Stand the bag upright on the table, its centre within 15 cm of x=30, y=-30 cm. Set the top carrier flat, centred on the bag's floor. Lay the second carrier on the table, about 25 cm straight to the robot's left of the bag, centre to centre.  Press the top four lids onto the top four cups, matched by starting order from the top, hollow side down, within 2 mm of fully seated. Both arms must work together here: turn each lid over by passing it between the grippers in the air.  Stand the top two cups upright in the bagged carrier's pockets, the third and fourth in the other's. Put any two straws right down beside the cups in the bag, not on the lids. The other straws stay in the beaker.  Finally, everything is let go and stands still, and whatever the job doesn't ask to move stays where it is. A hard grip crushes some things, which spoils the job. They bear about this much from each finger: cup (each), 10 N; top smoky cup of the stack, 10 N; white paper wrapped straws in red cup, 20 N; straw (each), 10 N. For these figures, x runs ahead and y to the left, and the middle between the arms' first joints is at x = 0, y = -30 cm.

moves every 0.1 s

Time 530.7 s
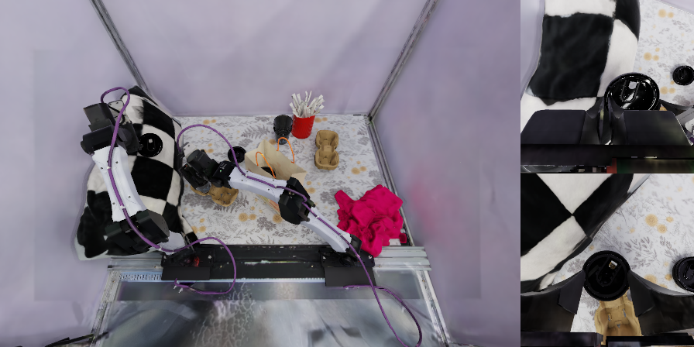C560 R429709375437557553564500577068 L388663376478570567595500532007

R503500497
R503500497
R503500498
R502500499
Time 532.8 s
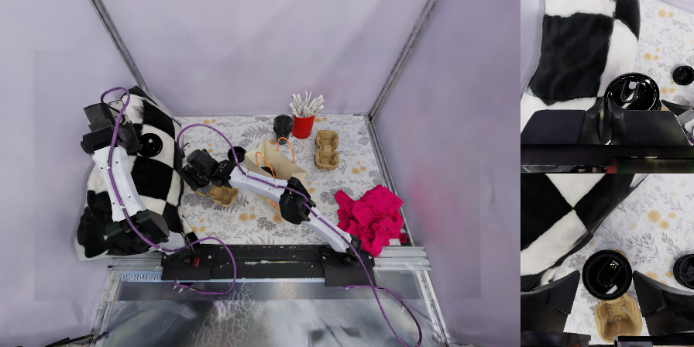C560 R430709373437559551563500578084 L388663376478570567595500532007

R533429494497510505500
R545411501495515510500 L507498503502502499493
R554407508492518513500 L514497507505503498493
R561417518489518515500 L532491516511507494493
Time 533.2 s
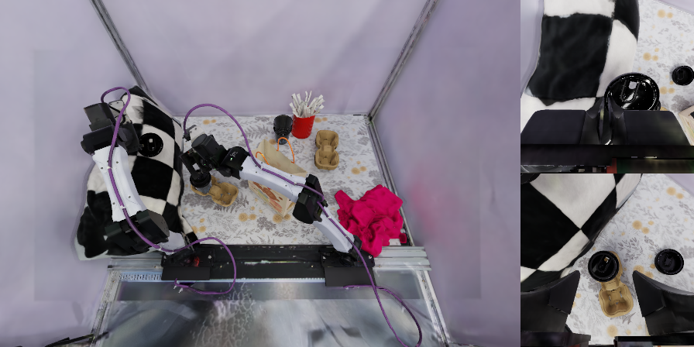C560 R440681374436552557570509571084 L389662376478570568595499531007

R565431525486517515500 L550486525518511491493
R564444530485513517500 L565483531522515487493
R562450530485509518500 L572480535524516485493
R560454530487504521500 L573478538525517482493
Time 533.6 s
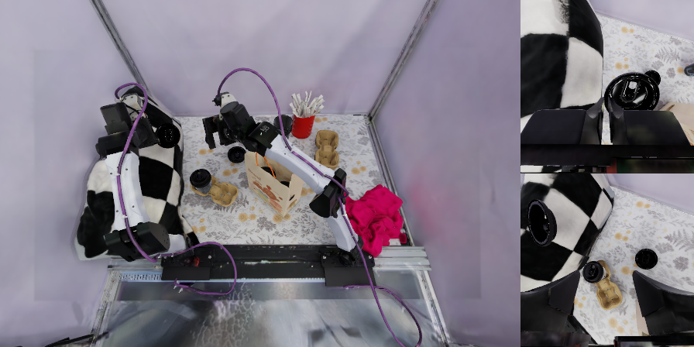C560 R461660388437545564578528556084 L407658384495557582598485516007

R558456530489501523500 L574478540524517480493
R557459530491499526500 L573478539523517478493
R553455532494498529500 L574475539522518478493
R551452532495497533500 L575473537521519476493
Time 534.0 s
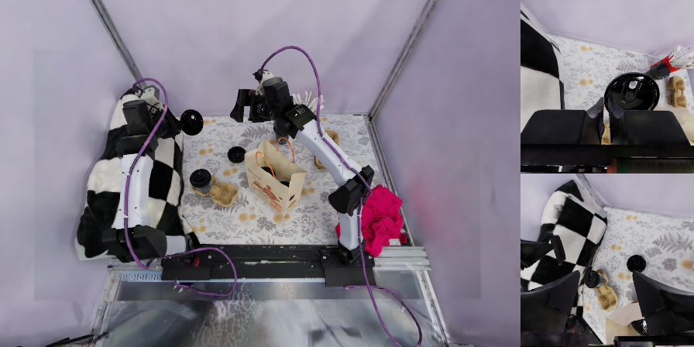C560 R483649403434535566573549547084 L429653394519539590594466495007

R550448532496496535500 L576473536520519475493
R551446530495495538500 L577477536517520473493
R552445528495494540500 L577481535514520471493
R553446525493492542500 L577480532510520468493
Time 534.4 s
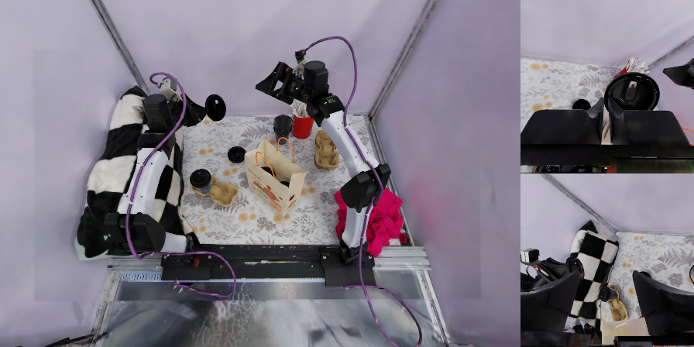C560 R504636418429513570554573541084 L452647405543518588580447472007

R554445523491489544500 L577478530508520466493
R536454514492488537500 L577477526504521462493
R517471509492487529500 L577474524501522459493
R492491502493488518500 L572470520497521457493
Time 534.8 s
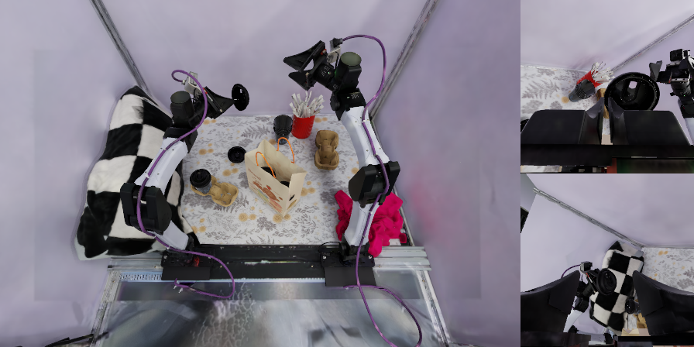C560 R521622425428490569525589539084 L475647415561502579551423462007

R475501496494489511500 L567464516494521456493
R475503494496492506500 L559462510491521456493
R478506495497494503500 L553463507488521457493
R485511499496496501500 L543470504485520462493
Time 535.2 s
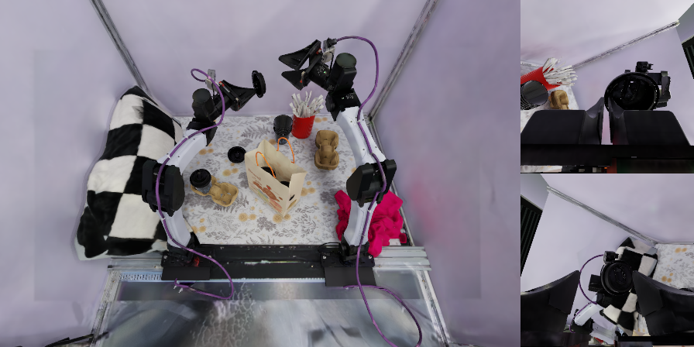C560 R516619423425485564517590540084 L493641421571484568510406467007

R491513503496497501500 L536475502484519466493
R493514504495497500500 L525480499488515474493
R493514504495497500500 L517483497491511480493
R493515504495498500500 L509487496496507488493
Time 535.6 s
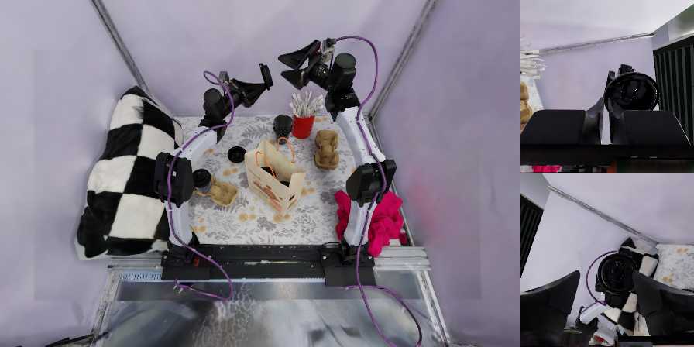C560 R515619423424485564516590540084 L501638422575475561483403482007

R493514504495498500500 L505489496499505493493
R493514504496498500500 L503492496501503496493
R495512503497498500500 L503495497502502498493
R498508502 L503499498
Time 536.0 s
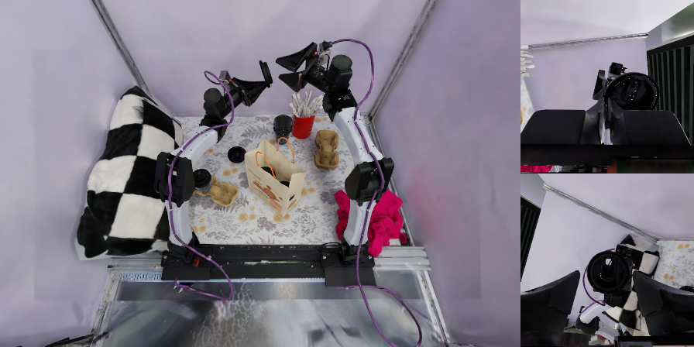C560 R514622424423487563515592537084 L501636422575473560478404483007

L503500498
R501496499 L503500498
R501495498 L503500499
R501496499 L502500499
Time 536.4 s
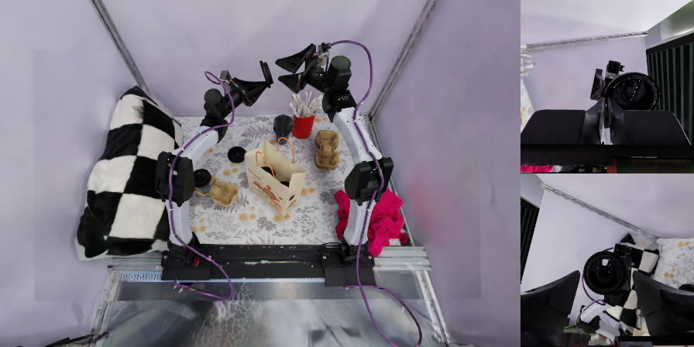C560 R513623424423488562515592536084 L502636422575472559478404482007

R501495499
R501496499
R501496499
R501496499
R501497499
R501497499
R501497499
R501497499
R501497499
R501497499
R501497499
R501497499
R501498499
R500498499
R500498499
R501498499
R500497499
R498497499
R494497498500500499500
R492497498
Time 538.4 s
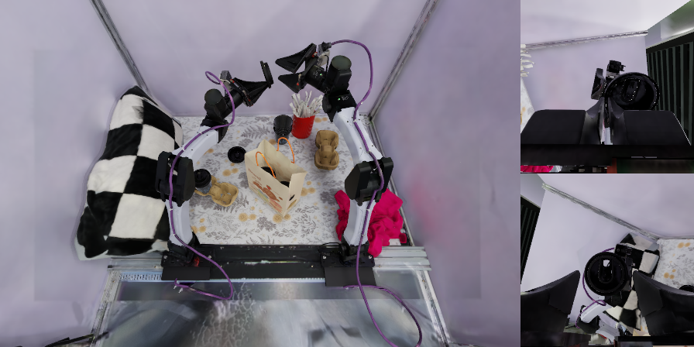C560 R513622424423487562514592537084 L502636421576471559478404482007

R488499497
R485504498
R486508500
R488509502498502499500
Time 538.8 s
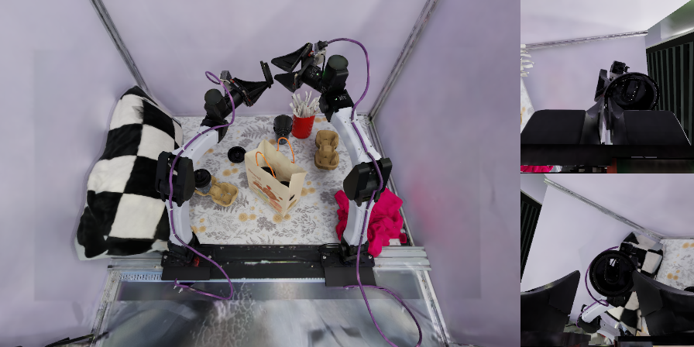C560 R509621422422486561514591539084 L502636421576471559478404482007

R492509503498502499500
R494510504498503498500
R496510504498502498500
R497510504498502498500
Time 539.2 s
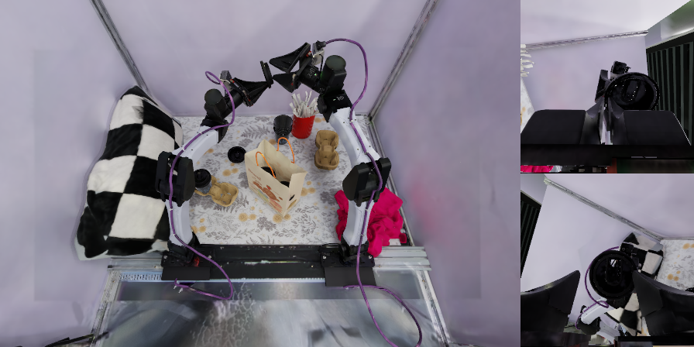C560 R508621422422486561514591539084 L502636421576471559478404482007

R497510504498502499500
R497510504497502499500
R497510504497502499500
R497510503497501499500
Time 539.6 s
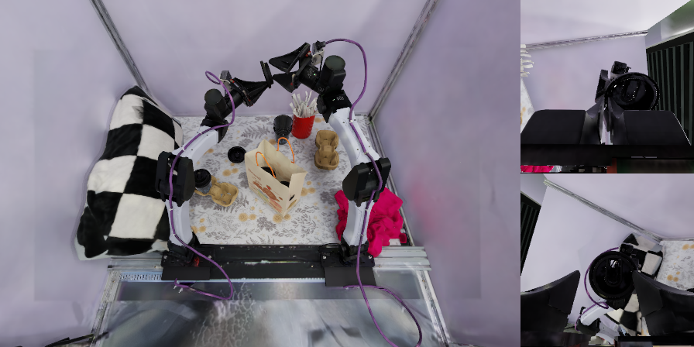C560 R508621422423486562515591539084 L502636421576472559478404482007

R498510503497501499500
R499508502
R499507501
R499505500 L500497499
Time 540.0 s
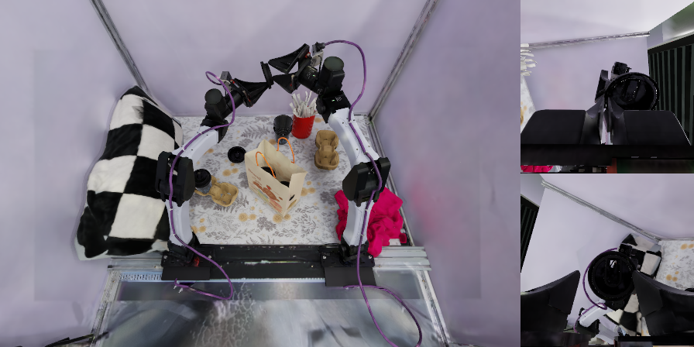C560 R508622423423486563515591538084 L502637422576473559479404484007

R499504500 L500496498
R499503499 L500495498
R499503499 L500495498
R499503499 L500495498
R499502499 L500496498
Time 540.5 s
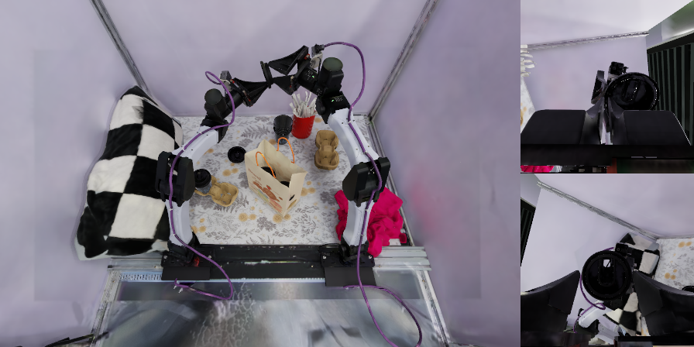C560 R507625423423489563516592535084 L502636422576472559478404482007

R500496498
R502491498503499501500
R502491498503499501500 L501502500
R502491498503499501500 L501502500
R502491498503499501500
R502491499503499501500
R501491499503500501500
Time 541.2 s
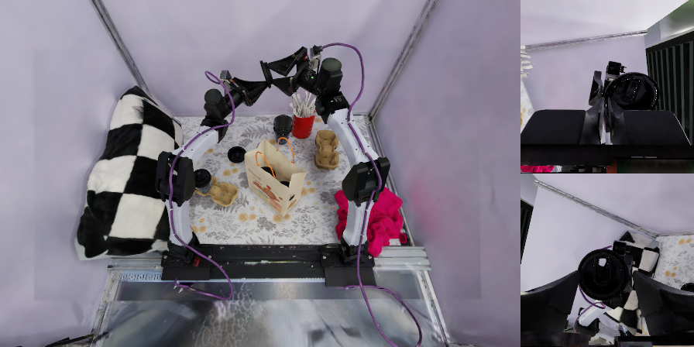C560 R507625423423490563516592534084 L502635421575471559478404481007

R501492499503500501500
R500495500
R501497501
hold
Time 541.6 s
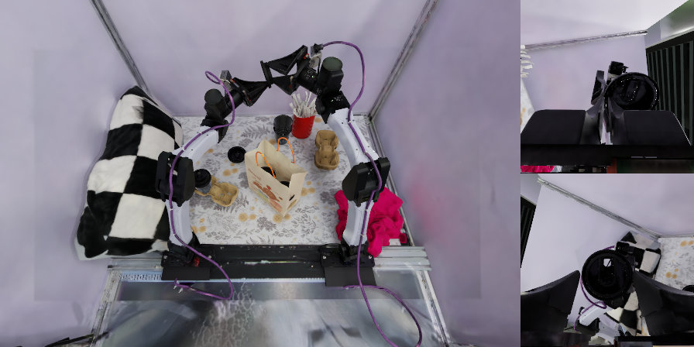C560 R507623422423488562516592537084 L502635421576471559478404481007

hold
hold
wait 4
R501500501
R502500501
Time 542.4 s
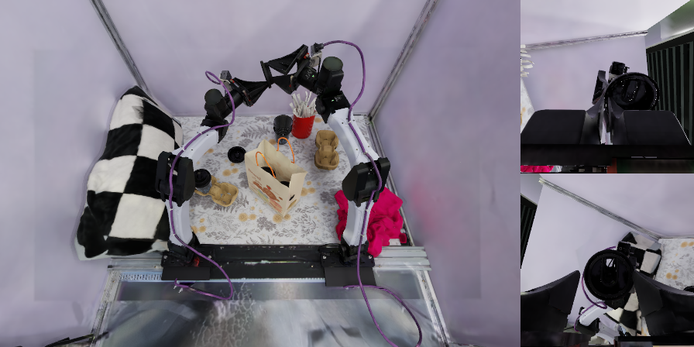C560 R507623422423488562515591538084 L502636421576471559478404482007

R501501501499500500460
R501501501499500500460
R500500500500500500460 L500502501
R500499500500500500460 L500504502
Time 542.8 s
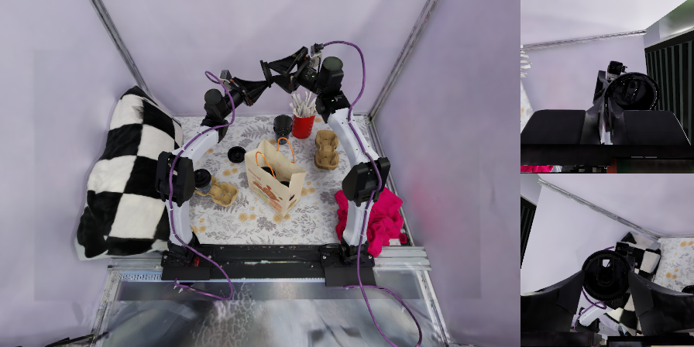C560 R507623422423488562516592537070 L502635421575470558477405481007

R500499500500500500460 L500504502
R500499500500500500460 L500504501
L500504501
L500504502
L500504502
L500503501
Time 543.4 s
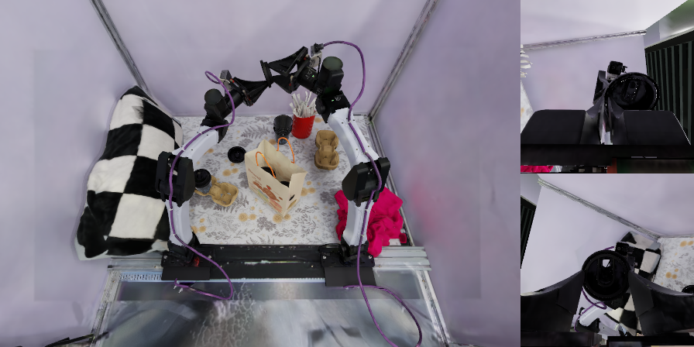C560 R507623422423488562516592536070 L502635421575470559477404481007

L500503501
L500503501
L500503501
L500503501
L500502501
R500498499 L500502501
R500498499 L500502501
R500498499 L500502501
R500498499 L500502501
R501498499
R500498499
R501498499
R500498499
hold
hold
hold
hold
R500498500
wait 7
L500501500499500500517
L500501500500500500517
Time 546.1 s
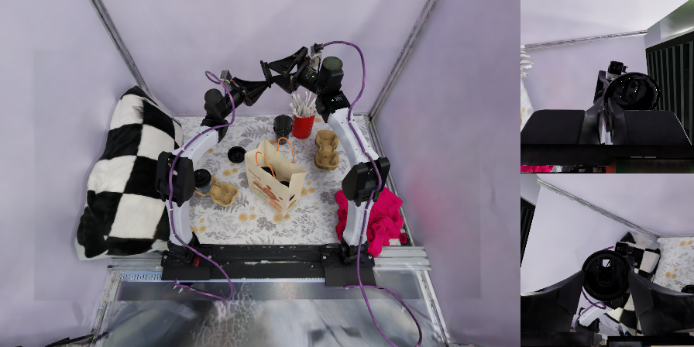C560 R507623422423489563516592536070 L502636421576472559478404482015

L500501500500500500516
L499498499
L499497499
L499497499
L500497499
L500497499
L500497499
R501508501503503495490 L496498498
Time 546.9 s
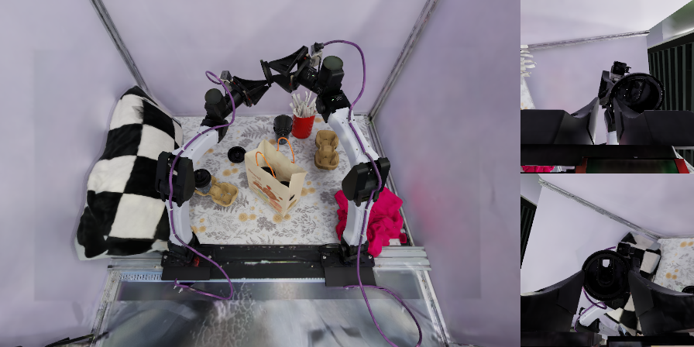C560 R507623422423488562516591537070 L503636422576472559479404482024

R502515502506506489490 L493499498
R504530503510512477490 L479503495
R507546504512518467490 L467505490
R509564502509521458490 L455500486506498502500
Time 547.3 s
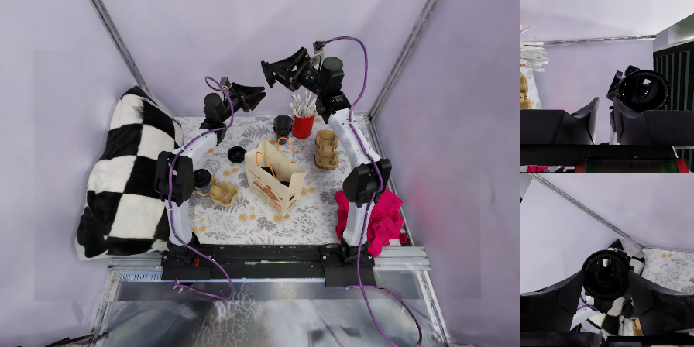C560 R509625424428490568534581547070 L498646423576480562482402490024

R509577501505522452490 L450484479514495504500
R514591502499522448490 L453468472525491513500
R519603503493522446490 L458462468534487522500
R524616501486522444490 L458468469536483531500
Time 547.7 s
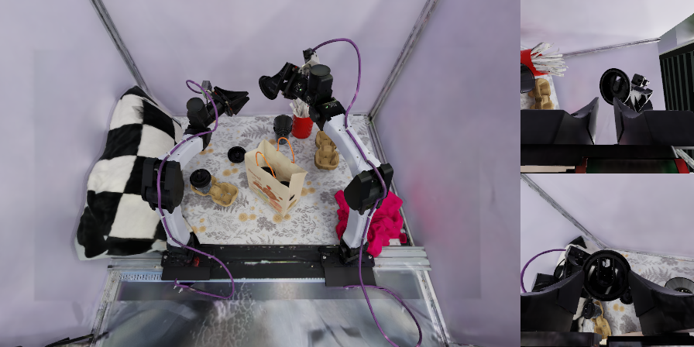C560 R509637424439506579566560546070 L485647420572481566492402481024

R527621497482521444490 L455480473533480536500
R530624492478520444490 L449493476527478540500
R533629490475520444490 L443502479522476542500
R533620493475517452490 L435510479515475544500
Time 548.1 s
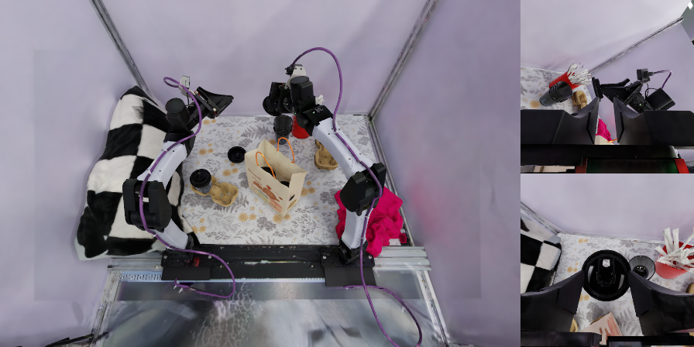C560 R512661424467536587593525525070 L468643411564488576535417458024

R533610494476514460490 L429514477510474545500
R532584496481509471490 L421519474502474544500
R530560497486506480490 L416525471496473544500
R525547497489503486490 L412531467487473541500
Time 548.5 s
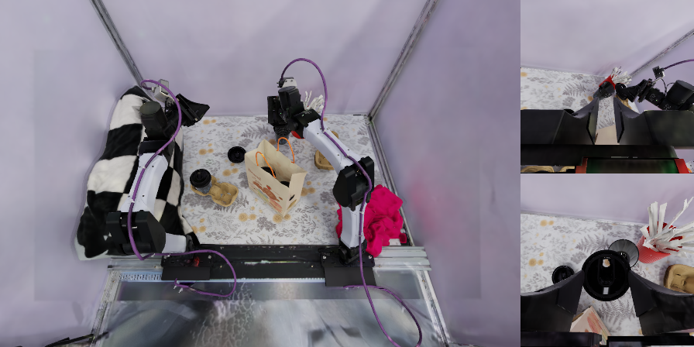C560 R517676425482549585598507516070 L445646403544508590574440469024

R521547497489502489490 L411533465482474539500
R520547497488502490490 L411529461477476535500
R517547497489501490490 L412522458475477533500
R514544495489501491490 L413519454473479530500
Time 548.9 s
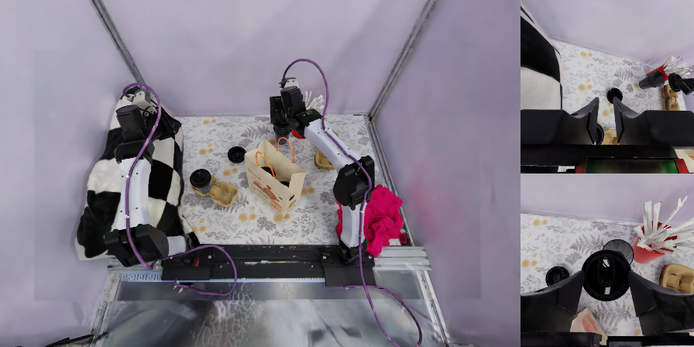C560 R519678427484550585599505515070 L418655393513538592593464502024

R511542493489500491490 L415520451470480528500
R510540492489500492490 L422522454469483523500
R510540491489500492490 L429524458469486519500
R510540491489500492490 L449519467475490514500
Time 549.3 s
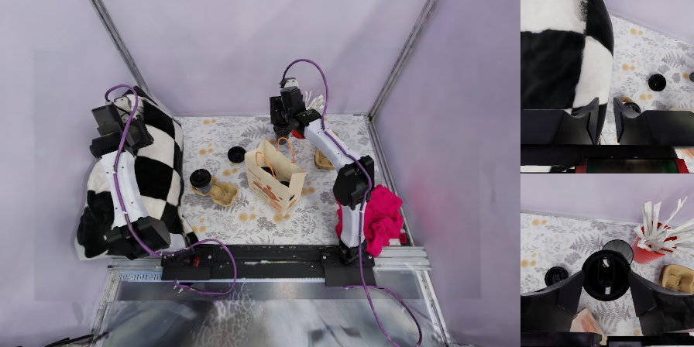C560 R520679427485550585599505515070 L395662381486563576596488527024

R510540491489500492490 L464510474482494511500
R509537492490500492490 L481500485491498508500
R508527493492501494490 L489492493497499506500
R506515494495501496490 L493489499501500504500
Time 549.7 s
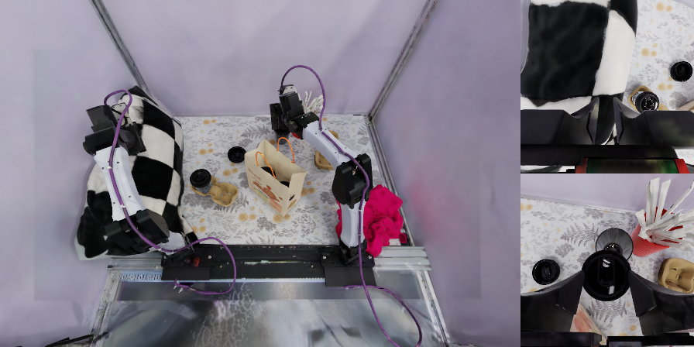C560 R521688425487557581599500515070 L389666375481573566595498530024

R504504496497501498490 L494488502503499503500
R502498498 L494488504503499503500
R501496499 L494488504504499503500
R500494501 L495489504504499503500
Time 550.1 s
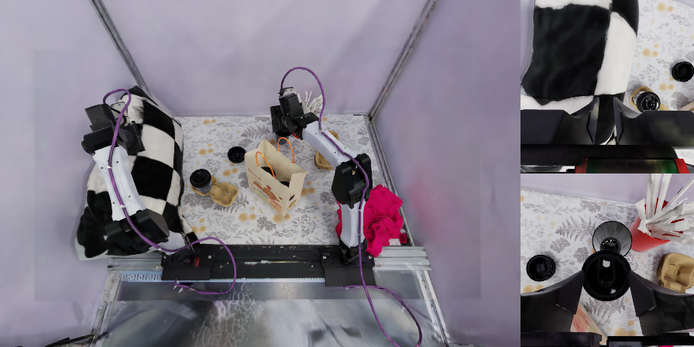C560 R522690424489560579599499515070 L389665375480573566595499530024

R499493502 L496493503503499502500
R499493502 L498494503
R499493502 L498494503
R499493502 L499495503
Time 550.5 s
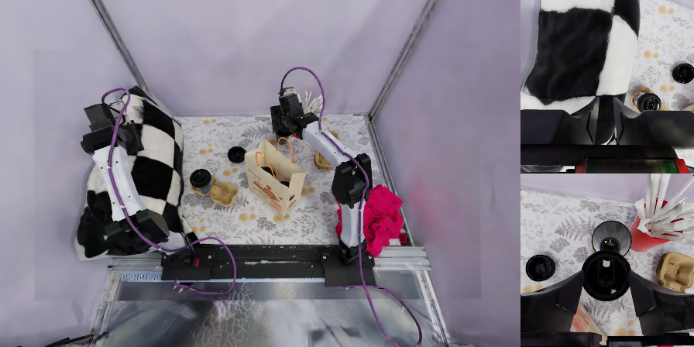C560 R522690424489560579599499515070 L388664375479572566595500531024

R498493502 L499496502
R499494502 L500498501
R499496501
hold
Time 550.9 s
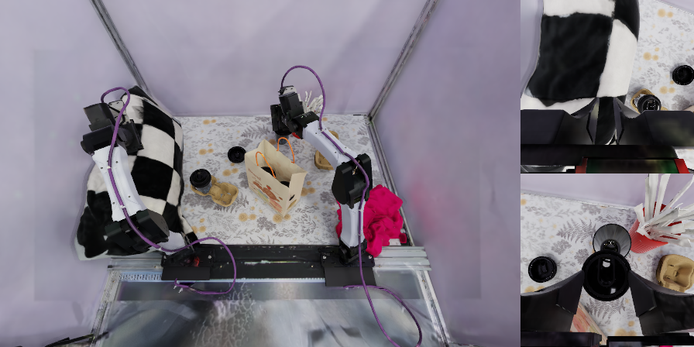C560 R522688424489559580599499515070 L388663376478571567595500531024

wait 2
R498500504501500501490
R497500507
R494500518503500502490
R491501527504500502490
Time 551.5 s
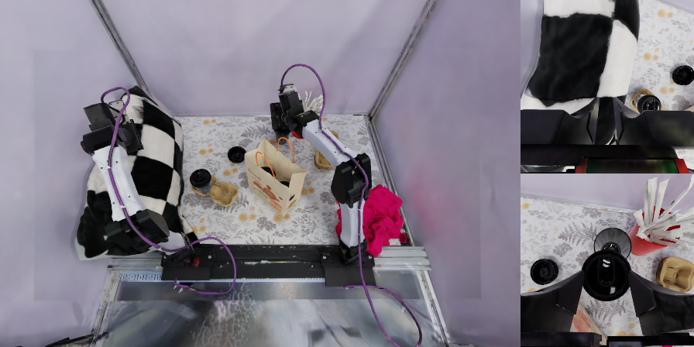C560 R521687427488557581599500514070 L388663376478570567595500531024

R489505534504500502490
R487507538504499502490
R488508532504499502490
R490508525503499502490
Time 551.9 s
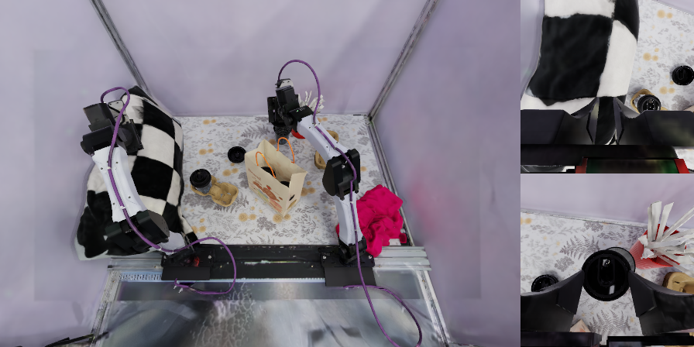C560 R519689437489554583599501513070 L388663376478570568595500531024

R496511514500498501490
R498510510
R504510508
R507510507499498500490
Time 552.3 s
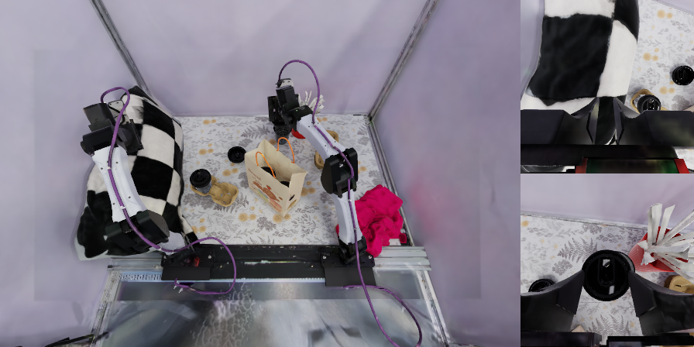C560 R520690440489554583599502512070 L388663376478570568595500531024

R508512507499497500490
R508514506498497499490
R504518505498496499490
R500521504497496499490
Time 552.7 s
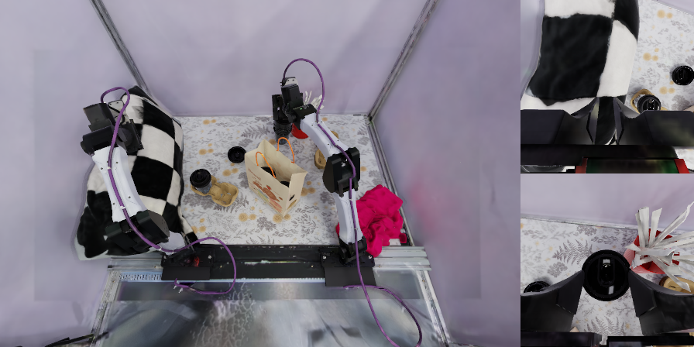C560 R524690442490554583599501511070 L388663376478570568595500531024

R496525502497496499490
R494529502496496499490
R495533500494496498490
R495536498493496497490
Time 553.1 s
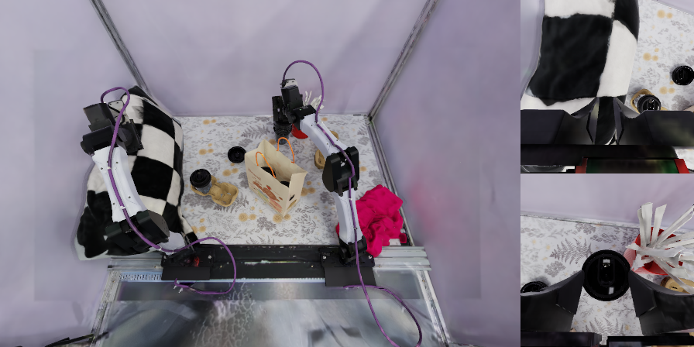C560 R524694442490556582599501512070 L388663376478570568595500531024

R498545493490496496490
R500552487487497495490
R502561482484497494490
R504568479481497493490
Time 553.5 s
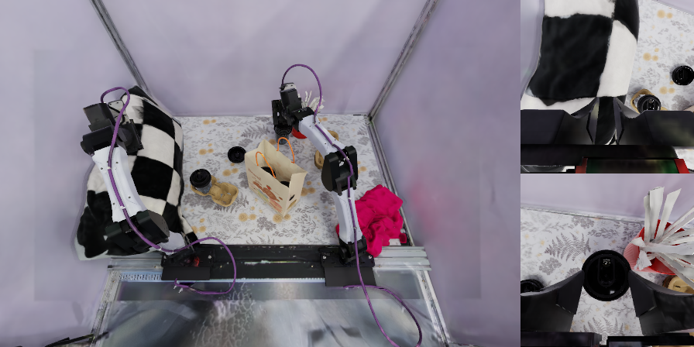C560 R524698442490559580599500512070 L388663376478570568595500531024

R505572477480497492490
R506574475479497492490
R506574475479497492490
R506573475479497492490
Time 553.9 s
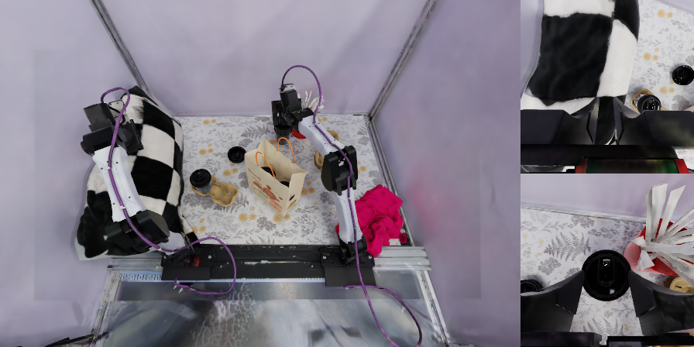C560 R524700442490559580599500512070 L388663376478570568595500531024

R506573475478497492490
R506573475478497491490
R506573475478497491490
R506572475478497492490
R506572475478497492490
R506572474478497492490
R506572474478497491490
R506572474478497492490
R504549483486498494490
R501526492493499497490
R499505500499499500490
R497484508506500502490
R497485506505500502490
R498486505504500502490
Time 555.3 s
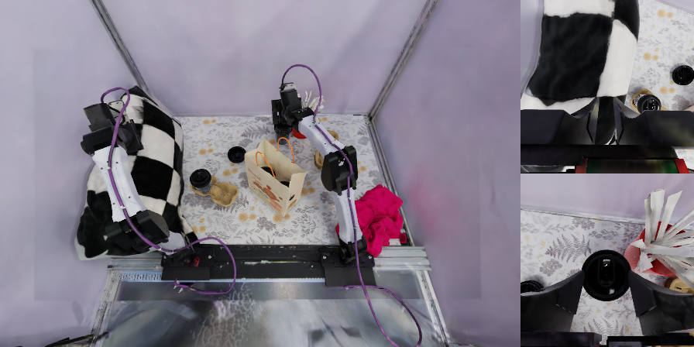C560 R524698442490558581599500512070 L388663376478570568595500531024

R499486503504500502490
R500486501503500501490
R500480499504500502490
R501472497505500502490
R502461495507500503490
R503449493509500504490
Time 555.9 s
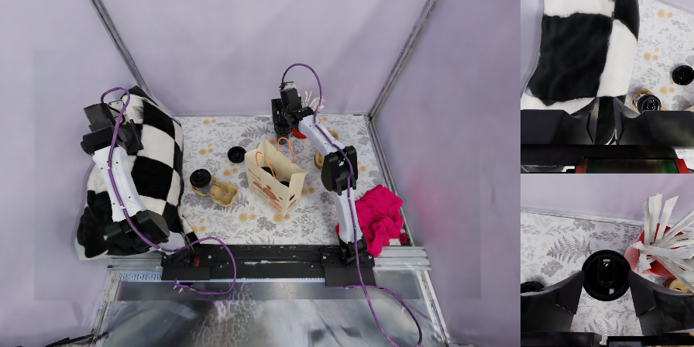C560 R524696443490557582599501512070 L388663376478570568595500531024

R504435490511500505490
R505426487513500505490
R506427484512500505490
R507433483511500504490
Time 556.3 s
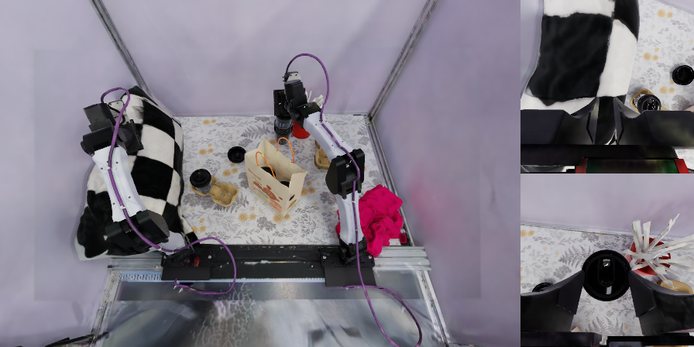C560 R524680441488548587599504512070 L388663376478570568595500531024

R507446484509500503490
R506457485507500503490
R505469487505500502490
R504477489503500501490
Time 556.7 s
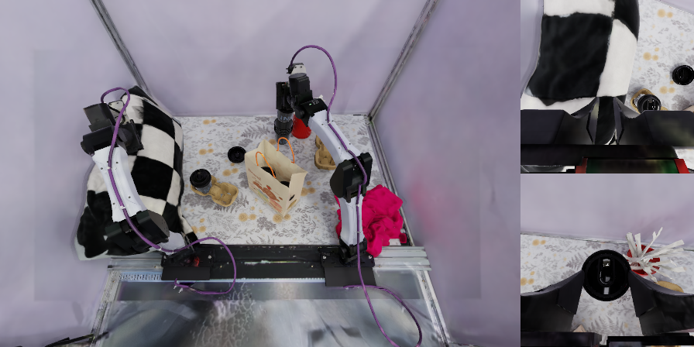C560 R526669438486541590599505512070 L388663376478570568595500531024

R503485491
R503489492
R502490493
R502489493
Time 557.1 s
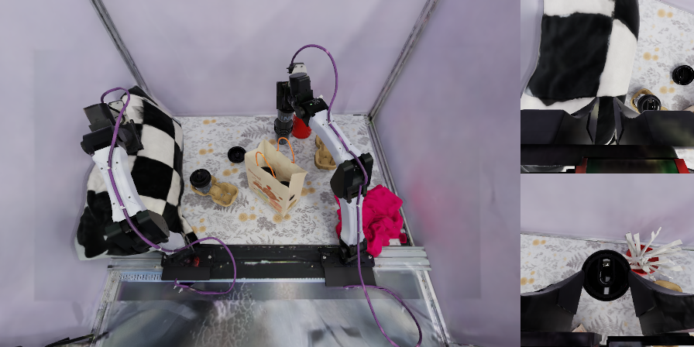C560 R526668438487542590599505512070 L388663376478570568595500531024

R502488494
R502488494
R502489494
R501491495
R500495497
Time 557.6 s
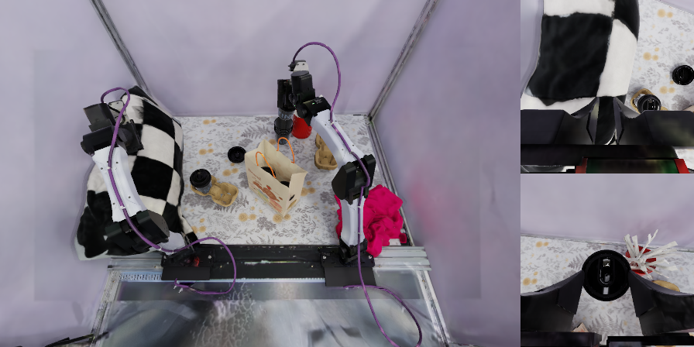C560 R526664436486539591599506512070 L388663376478570568595500531024

R500503499
R499509501
R499510502
R498506502
